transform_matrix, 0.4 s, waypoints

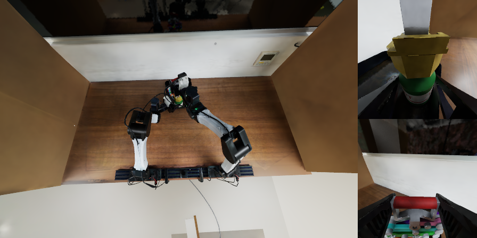R 509 29 315, 93 37 -2, 37 -93 2, 76. L 500 34 70, 49 -85 -18, -87 -50 -1, 66. Camera 28 26 910, 37 0 -93, -4 -100 -1
right matrix: 0.014 0.369 0.929 0.509 0.026 -0.929 0.369 0.029 1.000 0.019 -0.022 0.315; gripper: 0.076
left matrix: 0.084 -0.866 0.492 0.500 -0.164 -0.499 -0.851 0.034 0.983 -0.009 -0.183 0.070; gripper: 0.066

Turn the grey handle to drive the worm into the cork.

right matrix: 0.036 -0.004 0.999 0.504 -0.008 -1.000 -0.004 0.021 0.999 -0.008 -0.036 0.313; gripper: 0.035
left matrix: 0.082 -0.867 0.492 0.500 -0.164 -0.499 -0.851 0.034 0.983 -0.011 -0.184 0.070; gripper: 0.025
